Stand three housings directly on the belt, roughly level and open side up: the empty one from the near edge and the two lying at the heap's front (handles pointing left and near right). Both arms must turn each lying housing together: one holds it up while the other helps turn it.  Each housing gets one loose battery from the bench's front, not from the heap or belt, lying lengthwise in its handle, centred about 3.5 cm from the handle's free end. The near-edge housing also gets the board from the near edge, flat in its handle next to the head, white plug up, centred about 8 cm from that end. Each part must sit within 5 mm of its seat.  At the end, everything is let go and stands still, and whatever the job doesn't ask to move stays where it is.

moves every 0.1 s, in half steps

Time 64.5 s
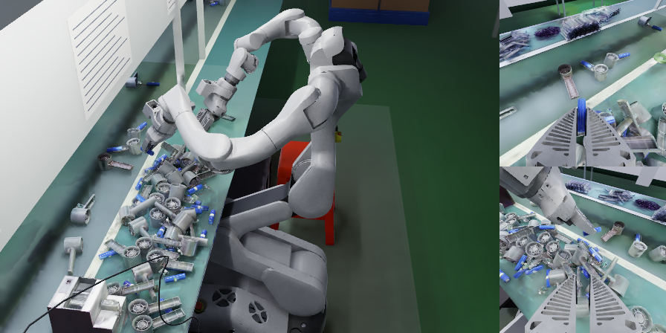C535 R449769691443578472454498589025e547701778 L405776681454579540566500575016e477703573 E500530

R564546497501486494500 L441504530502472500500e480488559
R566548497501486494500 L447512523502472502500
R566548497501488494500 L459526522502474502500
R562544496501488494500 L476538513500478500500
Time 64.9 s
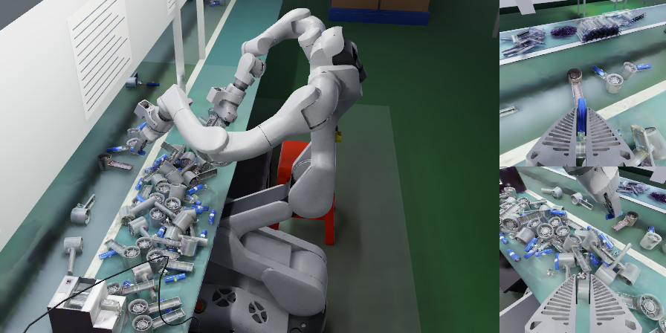C535 R458775691448579469446497584025e554701779 L396780685447579532551500586016e475703583 E500530

R560544496499490494500 L485536508500482500500
R560550496497494492500e554542493 L493524505500490500500
R564558495497494490500e555538493 L492522501500490500500
R568560497496492488500e552530493 L490520499500490500500e498496512
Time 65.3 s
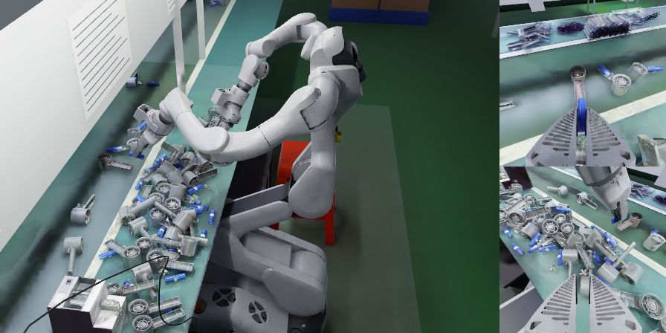C535 R462778690448579467442496582025e559706778 L394785686445579527545500589016e475706588 E500530

R568558495498492486500e544524494 L492520501500490500500e498494512
R562554494498494486500 L488504502502492502500
R544536494499496492500 L492502501
R520516497e517518494 L496506499500496500500
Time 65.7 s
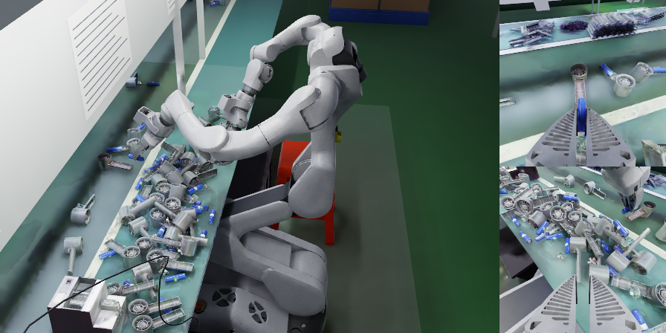C535 R470784690453581465439498579025e564708778 L393787686444579526541500591016e475706589 E500530

R524518495e515532492 L496508497
R518514496 L496504497
R516512496499498496500 L496502497e494484503
R512508498e508542487 L496502499e494480503
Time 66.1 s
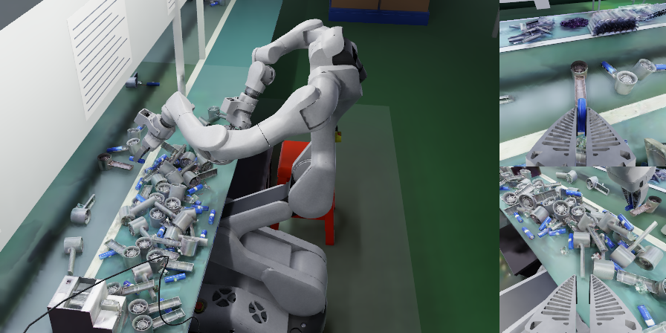C535 R473787690454582465438499579025e567712776 L394789686444579525541501591016e475705590 E500530

R508504499e512554482 L490490499
R507504495 L492490499
R501502496 L496496499
hold
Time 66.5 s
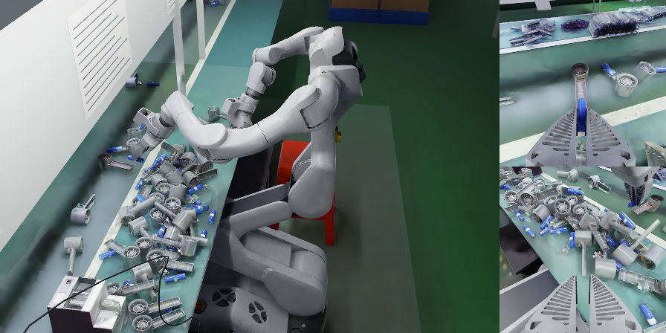C535 R474787689455582465438500579025e568718774 L393788686444579525541500591016e474704590 E500530

hold
hold
hold
hold
R498504498 L494502503500498500500
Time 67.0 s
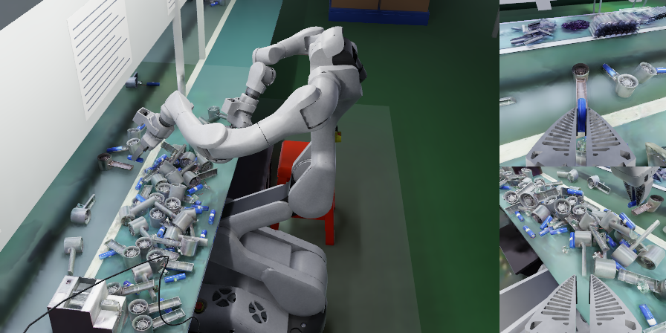C535 R474787689455582465438500579025e567719774 L392788686444579524540500592016e474703591 E500530

R496508497 L489504506
R487518492e491550479 L474510516500496500500
R478526489e486562472 L460512519
R475530481 L455514522498496502500
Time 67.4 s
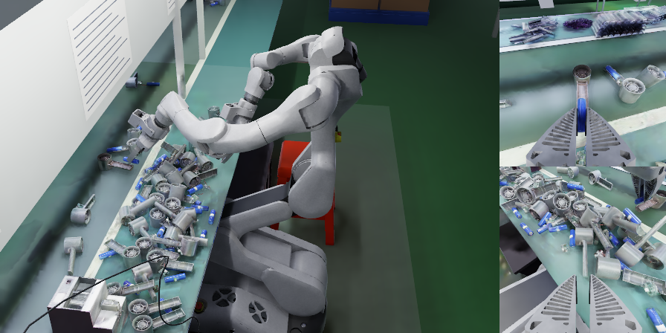C535 R473793687455582465438500579025e566726771 L387791688443579523537500593016e474702597 E500530

R476528485 L458512520
R481522491 L466510521500496502500
R487522494 L476510515
R493522493 L485512512
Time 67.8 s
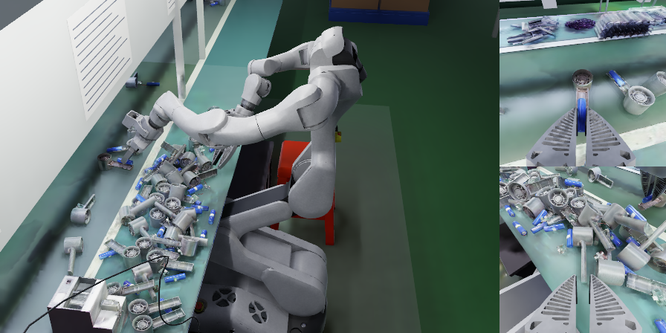C535 R469798686455582465438499579025e565731768 L381794691443579522535500594016e474700605 E500530

R495518495 L489510508
R497514494e498498500 L489508506
R497508496 L492502503
R496506501500500500494 L496504503
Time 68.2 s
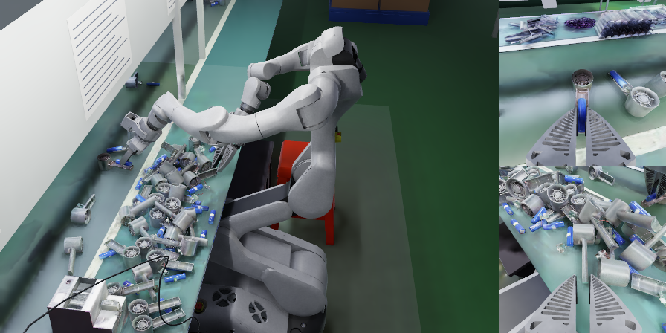C535 R469801685455582465438500579023e565732767 L379796691443579522535500594016e474699608 E500530

R496510501500500500494 L498506502
R497512496 L498510502
R499508496 L500510502
R499504496 L500508502
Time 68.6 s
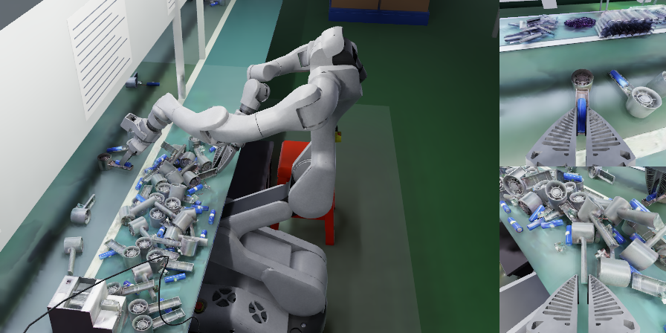C535 R468802685455582465438499579018e565732767 L379797691442579522535500594016e474700609 E500530

R500506498 L500508502
R502506498498500498488 L502506500
R501502496498500498488 L502504500
R502502498500500500495
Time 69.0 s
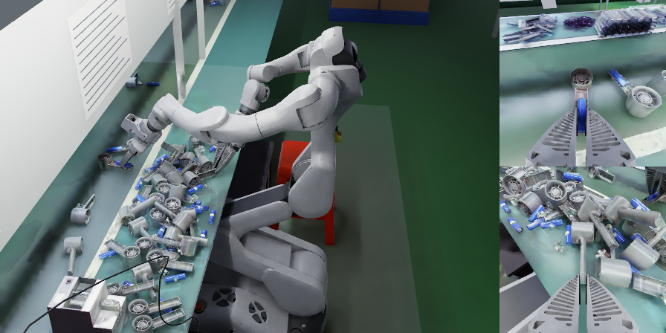C535 R468803685455582465438500579011e565732767 L379798692442579522535500594016e474700609 E500530

hold
hold
hold
hold
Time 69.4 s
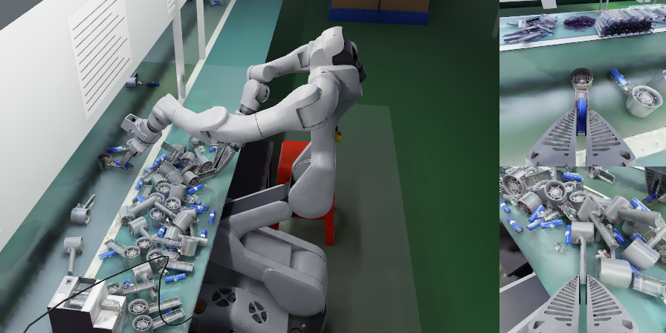C535 R468803685455582465438500579011e565732767 L379798692442579522535500594016e474700609 E500530

hold
hold
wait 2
L500500502500500500514
L500500502500500500510
